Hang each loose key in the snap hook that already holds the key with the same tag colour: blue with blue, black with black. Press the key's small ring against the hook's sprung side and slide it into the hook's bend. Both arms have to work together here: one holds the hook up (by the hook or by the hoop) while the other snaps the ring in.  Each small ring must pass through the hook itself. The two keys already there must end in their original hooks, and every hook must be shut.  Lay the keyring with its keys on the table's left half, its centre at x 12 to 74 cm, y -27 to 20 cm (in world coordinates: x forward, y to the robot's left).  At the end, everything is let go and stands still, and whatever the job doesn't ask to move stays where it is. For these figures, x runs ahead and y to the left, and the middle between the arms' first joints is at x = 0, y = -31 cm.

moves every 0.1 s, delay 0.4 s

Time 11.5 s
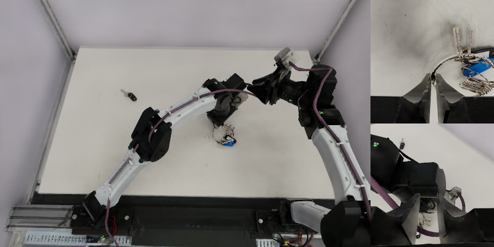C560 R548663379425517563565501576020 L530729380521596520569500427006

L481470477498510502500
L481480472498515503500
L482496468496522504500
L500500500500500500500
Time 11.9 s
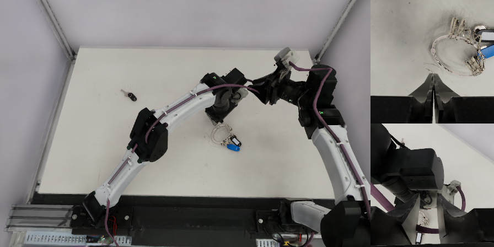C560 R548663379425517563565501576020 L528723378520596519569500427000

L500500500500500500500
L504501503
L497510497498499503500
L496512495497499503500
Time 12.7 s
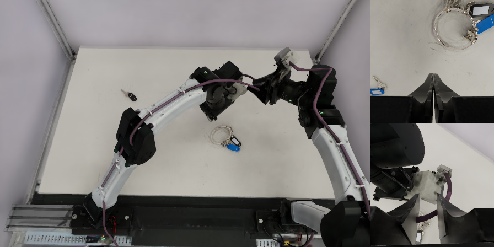C560 R548663379425517563565501576020 L523709374524595521561502421000

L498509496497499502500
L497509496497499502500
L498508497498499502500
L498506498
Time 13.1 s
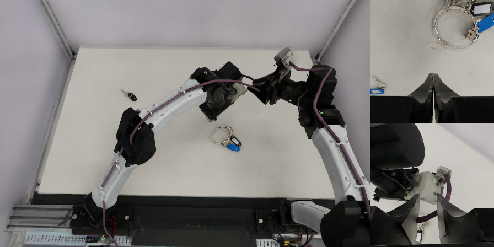C560 R548663379425517563565501576020 L522709374523595521561502421000

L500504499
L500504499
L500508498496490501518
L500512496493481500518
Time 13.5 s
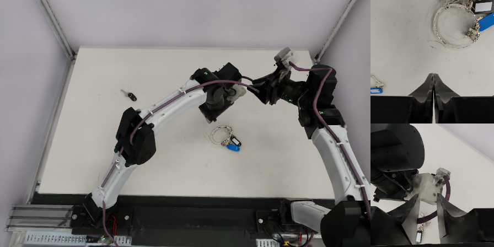C560 R548663379425517563565501576020 L522710374522595520561502421000

L500515496490472499516
L501513497490468498500
L501510498491465497500
L502508500491464497500
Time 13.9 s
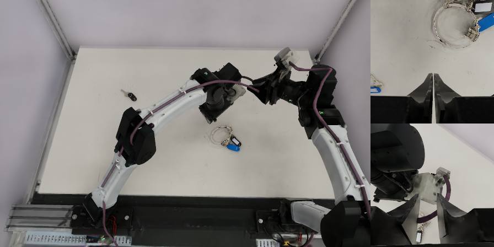C560 R548663379425517563565501576020 L522711373521596519565501424009

L502508499491464497500
L502510498490464497500
L502511498490464497500
L502512497490463497500
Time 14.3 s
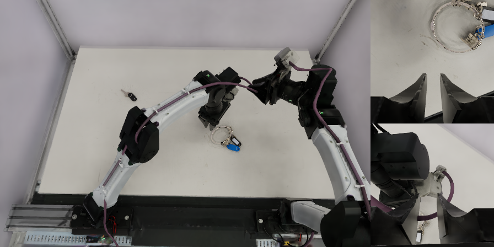C560 R548663379425517563565501576020 L521717371516598515583495445018

L501515495489464497500
L502516495488464497500
L505514497490466496500
L507512500492468496500
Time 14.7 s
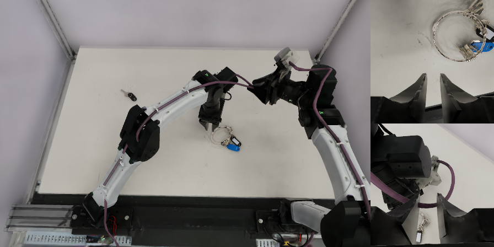C560 R548663379425517563565501576020 L522719370513598513596491472018

L508514501494475496500
L508515501496482496500
L509517503498489496500
L508519504499493496500
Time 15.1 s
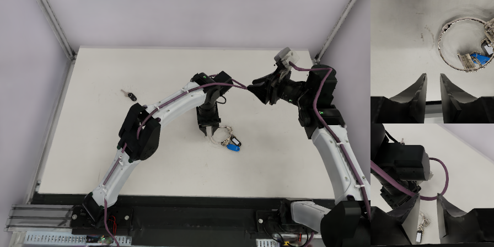C560 R548663379425517563565501576020 L520725367509599505599490511018

L508513506501496497500
L506509505501498497500
L505505504
L503503503
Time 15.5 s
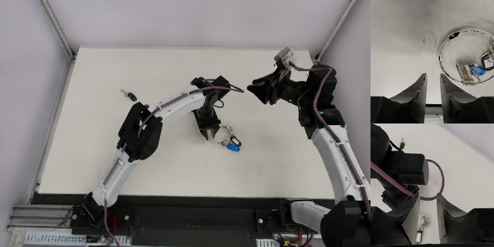C560 R548663379425517563565501576020 L521730366509600502595491529018

L503502503
L503501502
L502501502
L501501501
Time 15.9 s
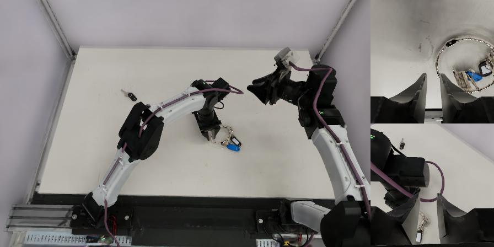C560 R548663379425517563565501576020 L522732367510599503594489531018

hold
hold
hold
hold
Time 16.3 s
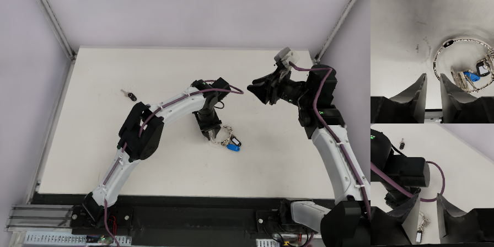C560 R548663379425517563565501576020 L523732367512599504594488531018

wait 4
L500503500
L501507500
L501509500
L502511500
L502507500
L503506501
L504506501
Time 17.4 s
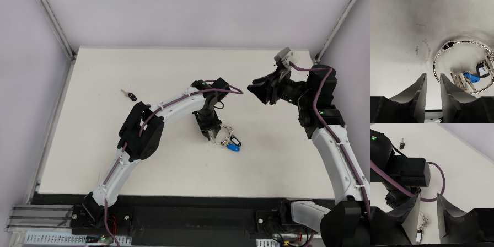C560 R548663379425517563565501576020 L523733368512599503594488531018

L504505501
L503504500
L502502499
L502500499
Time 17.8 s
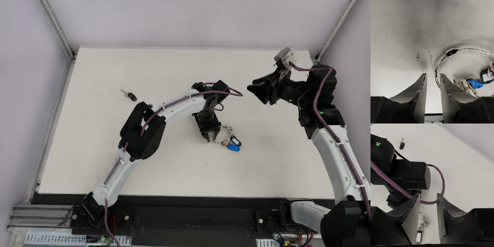C560 R548663379425517563565501576020 L523736368511599503594488531018

L502499499
L502499499
L502499499
L502499499
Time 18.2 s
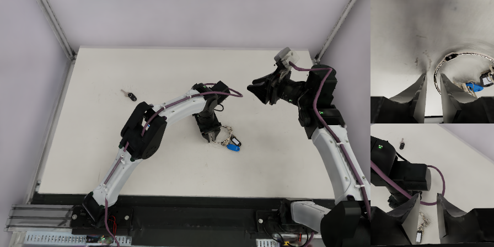C560 R548663379425517563565501576020 L523737368511599503594488531018

L502498499
L501498499
L501499499
L501499499
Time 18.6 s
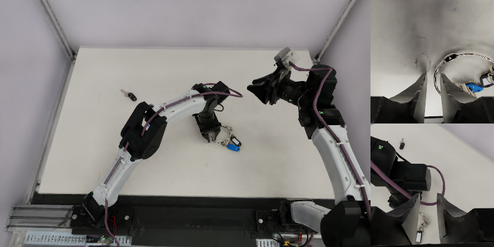C560 R548663379425517563565501576020 L523738368512599503594488531018

L501498499
hold
hold
L500499500500500500482
L500499500500500500482
L500499500500500500490
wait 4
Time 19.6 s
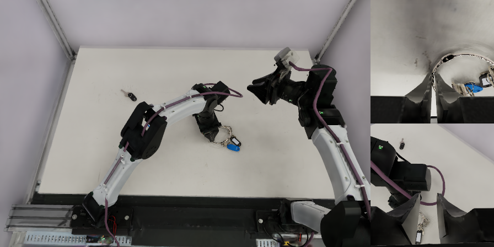C560 R548663379425517563565501576020 L523738368512599503594488531004

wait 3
L500489500
L500479500
L499469500
L500460500
L497455497
L492452493
L489446491
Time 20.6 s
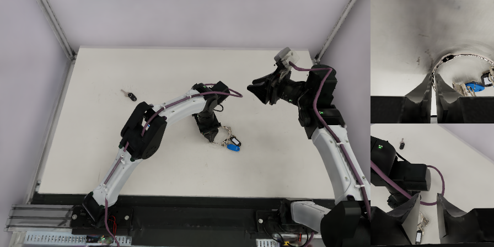C560 R548663379425517563565501576020 L523737367511599502594489532004

L488439491503501497497
L492449494503501496497
L496462497503501497497
L499476500503501497497
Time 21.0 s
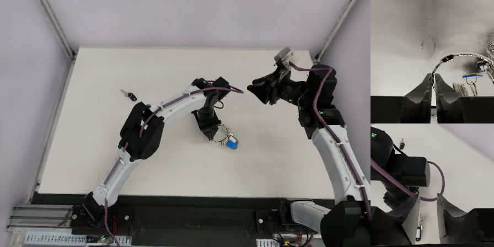C560 R548663379425517563565501576020 L521730366509600500594492532004

L500483501502501498497
L500485502502501498497
L501484502502501498497
L501485503503501497497
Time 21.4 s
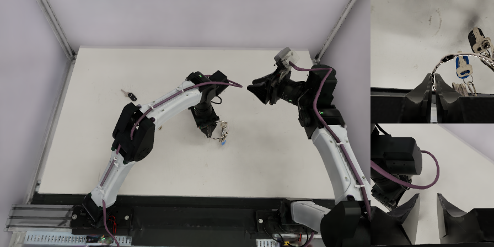C560 R548663379425517563565501576020 L519720364510600501594491532004

L502487503503501497497
L500491502
L500496502
hold
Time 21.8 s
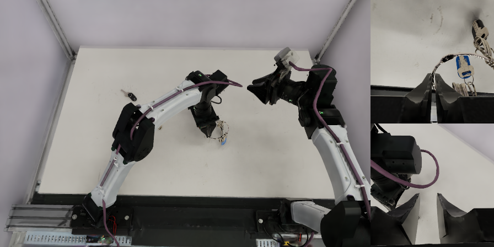C560 R548663379425517563565501576020 L519719363509600501594491532004

L500503501
L500504501
L500503501
L500503501
